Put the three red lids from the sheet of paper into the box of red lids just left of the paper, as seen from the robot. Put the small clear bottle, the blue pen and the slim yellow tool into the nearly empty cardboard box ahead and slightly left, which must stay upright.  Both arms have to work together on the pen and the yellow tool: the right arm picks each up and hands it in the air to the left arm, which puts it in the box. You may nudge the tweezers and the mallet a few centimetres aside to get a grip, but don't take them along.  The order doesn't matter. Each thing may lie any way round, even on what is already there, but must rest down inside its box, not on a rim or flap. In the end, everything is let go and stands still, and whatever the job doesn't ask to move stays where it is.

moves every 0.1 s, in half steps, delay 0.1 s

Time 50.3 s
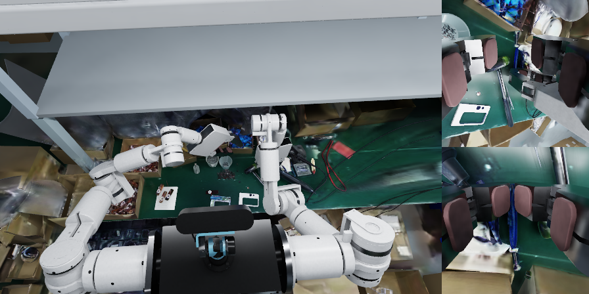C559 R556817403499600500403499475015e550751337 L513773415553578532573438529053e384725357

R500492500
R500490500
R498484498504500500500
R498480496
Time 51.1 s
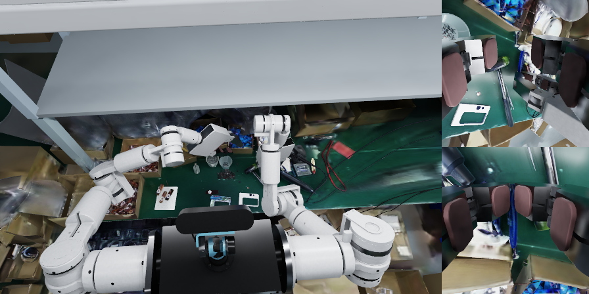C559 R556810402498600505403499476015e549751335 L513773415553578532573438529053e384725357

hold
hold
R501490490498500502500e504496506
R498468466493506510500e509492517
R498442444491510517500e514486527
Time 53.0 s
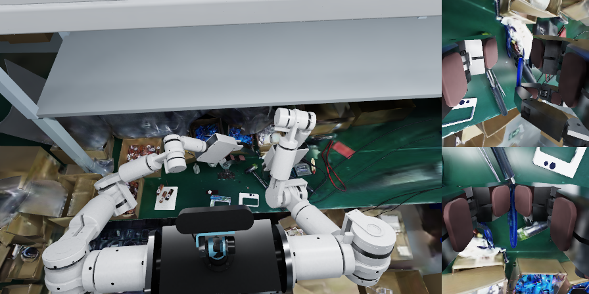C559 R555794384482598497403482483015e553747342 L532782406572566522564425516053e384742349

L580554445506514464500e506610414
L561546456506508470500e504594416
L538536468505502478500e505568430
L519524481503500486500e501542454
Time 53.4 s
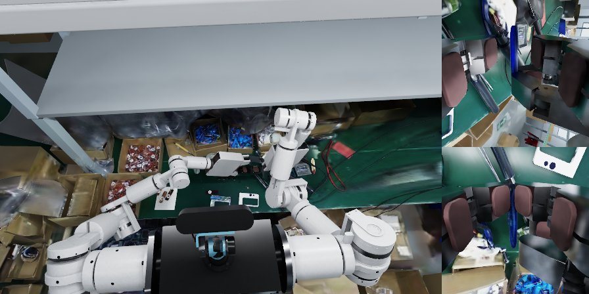C559 R555794384482598496403482483015e553747342 L548792396587546518545411506053e385763333

L507510490e501516482
L500504498
hold
hold
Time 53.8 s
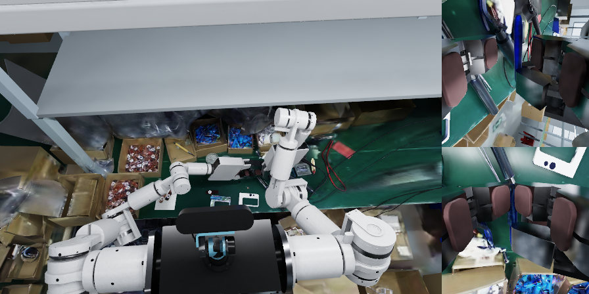C559 R555794384482598496403482483015e553747342 L549794394589542518542409505053e386768328

hold
L512504503
L522508503
L526508504e550520477
L524508504e556524472
L524504504
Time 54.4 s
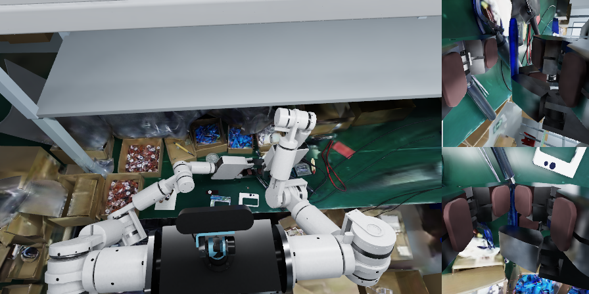C559 R555794384482598497403482483015e553747342 L554795396589541518541409504053e392769326

L520504503
L518504503
L516504503e533510484
L514504501e533510482
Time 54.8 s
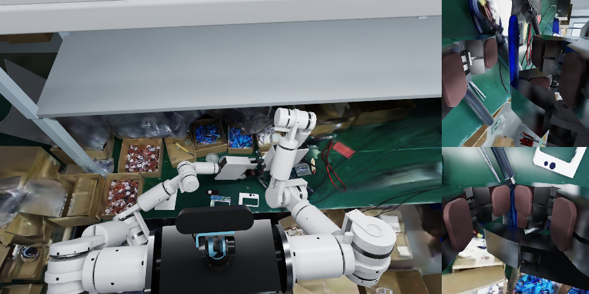C559 R555794384482598497403482483015e553747342 L558796397589542518541409505053e397771325

L516500501
L510502501
L506502500500500500483
L508504501500500500483
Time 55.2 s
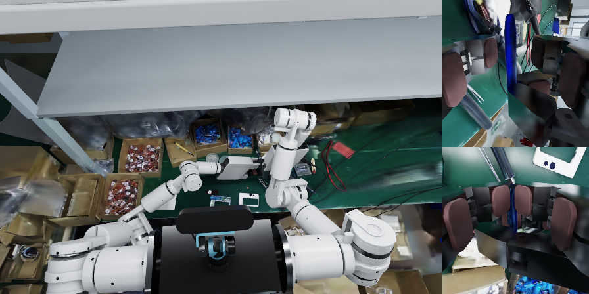C559 R555794384482598497403482483015e553747342 L560797397589542518541409505045e402772323

L510504503
L508504503
L506502500
L506502500e512502495
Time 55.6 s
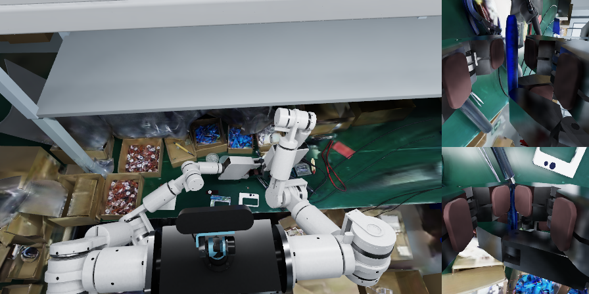C559 R555794384482598497403482483015e553747342 L561798397589542518541409505036e403771323

L506502500e512502495
L506500500
L506502500
L504502500
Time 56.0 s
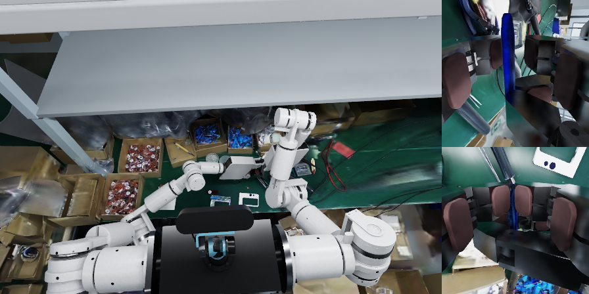C559 R555794384482598497403482483015e553747342 L563798397589541518541409505036e405771323

L504502500
L506502500
L504502502
L504502500
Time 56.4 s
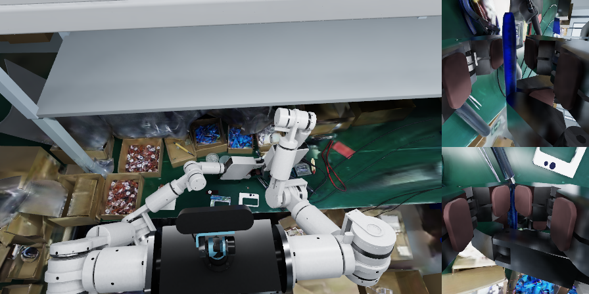C559 R555794384482598497403482483015e553747342 L564799398589542518541409505036e406771323

L504502500500500500491
L504502500500500500491
L504502500
L504502500500500500495
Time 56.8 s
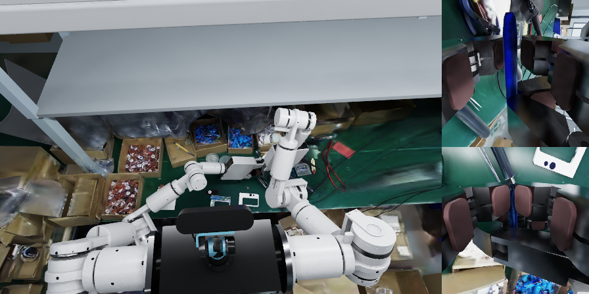C559 R555794384482598497403482483015e553747342 L564799398589542518541409505027e406771323

hold
hold
hold
hold
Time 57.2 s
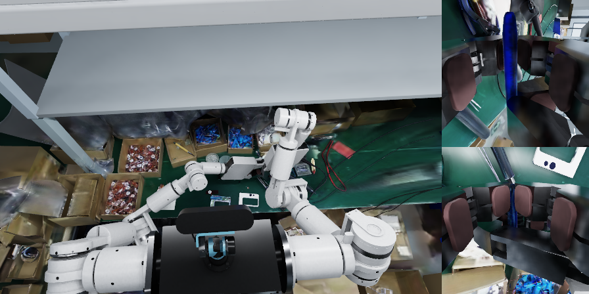C559 R555794384482598497403482483015e553747342 L565799398589541518541409506021e406771323

hold
hold
L498500500
L498498500
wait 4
L496500494500500500495
L493500487500500500495
L493500486
L495500488
L493498491
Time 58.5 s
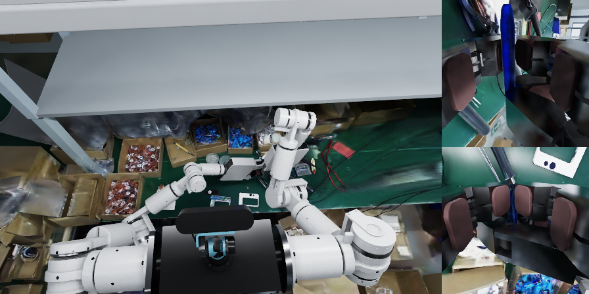C559 R555794384482598497403482483015e553747342 L564798396589541519541409505017e405772321

L490498495
L492498497
L492496497
L492496497
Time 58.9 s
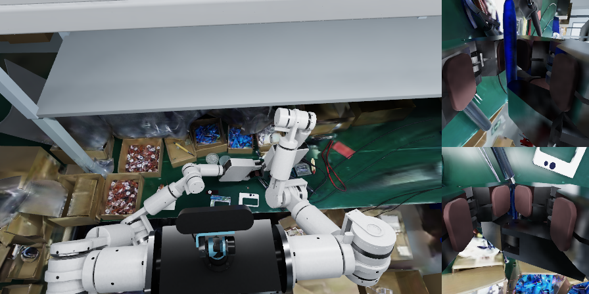C559 R555794384482598497403482483015e553747342 L562798395589541518541409505017e404773321

L494498498
L494498498
L494498500
L496498500
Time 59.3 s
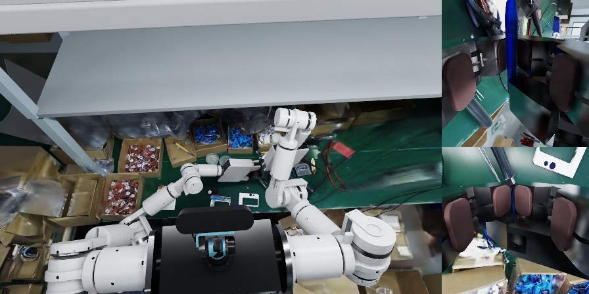C559 R555794384482598497403482483015e553747342 L561798394589541518541409505017e403773320

L496498500
L496498498
L496498498
L496498500
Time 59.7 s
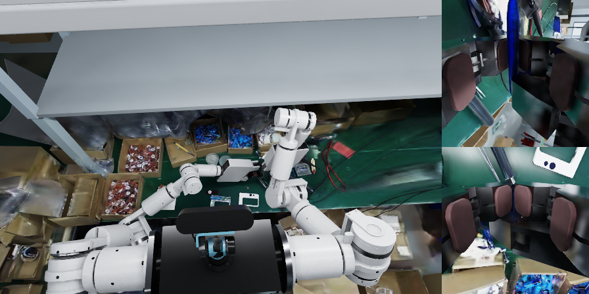C559 R555794384482598496403482483015e553747342 L560798394589542518542409505017e402774320

L496498500e504504494
L496496500e507504492
L498496500
L496498500
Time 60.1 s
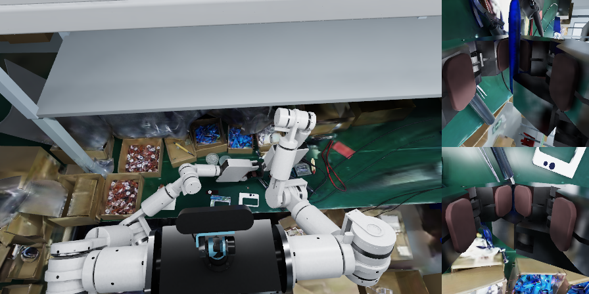C559 R555794384482598496403482482015e553747342 L559798394589542518542409505017e402774319

L496498498
L496498500
hold
hold
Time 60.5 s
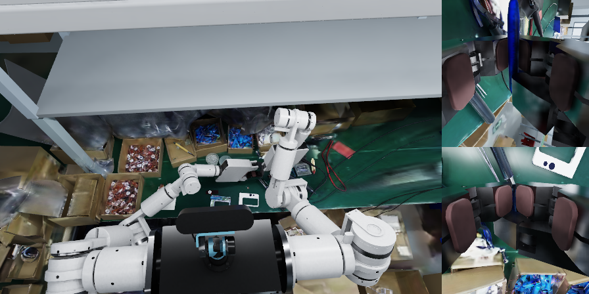C559 R555794384482598496403482482015e553747342 L558797394589542518542409505017e402774319

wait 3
R500500498500502500511
R502500496500500500511
R502498494498500500514
R502494494500500500513e476484492
R502486496500500500512e474478496
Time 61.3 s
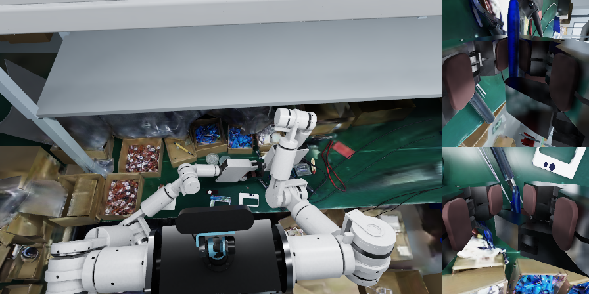C559 R556794383482598496403482483036e552746342 L558797394589542518542409505017e402774319

R500478496500502500511
R504474498500500500512
R504472500500500500512
R506472502
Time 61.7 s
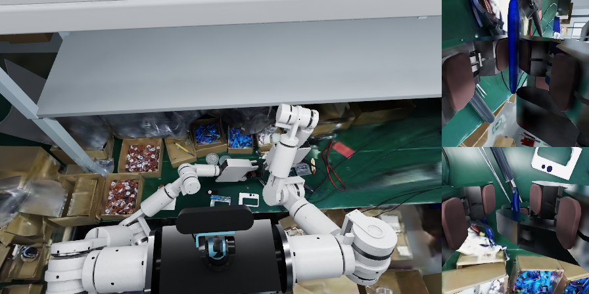C559 R556789383482598496403482483057e550742343 L558797394589542518542409505017e402774319

R506472500
R504484500
R500496500e492492499
Re490494497
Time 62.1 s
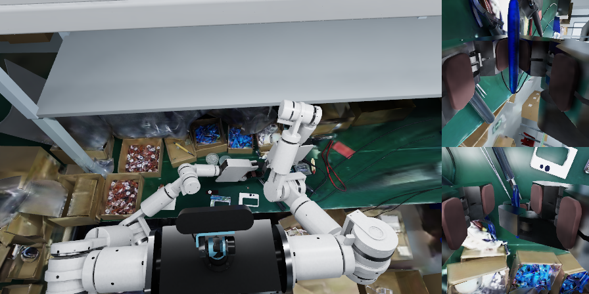C559 R557785383482598497403482483057e550740346 L558797394589542518542409505017e402774319

hold
hold
hold
L492500503498500504500e497496508
L469502514495498510500e488482527
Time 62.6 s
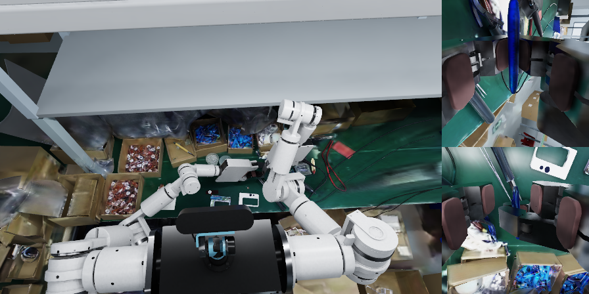C559 R557785383482598496403482484057e549739345 L558797394589542518542410505017e401774320

L438502530493496520500e473466550
L405502546488492529500e465446572
L373490566488486535500e458428583
L344478580489478539500e452414587
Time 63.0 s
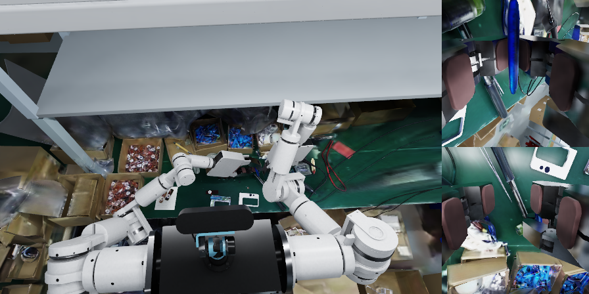C559 R557785383482598496403482484057e549739345 L541799400579559518557419516017e396765331

L324460589491470540500e448402583
L316442590496466538500e451398573
L320428584500464534500e456400561
L339424570502464528500e461410546
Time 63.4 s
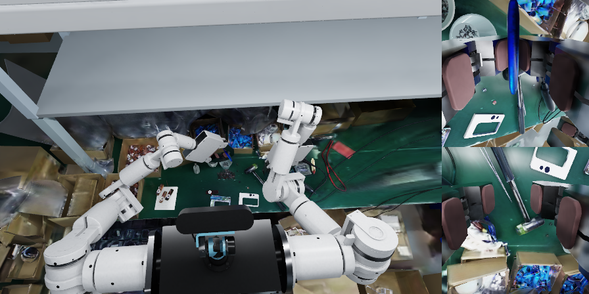C559 R557785383482598496403482484057e549739345 L503790418553580528571440537017e386746347

L374432552505472518500e470430532
L424456529503484510500e481458517
L473482510502494504500e495482508
L498496502
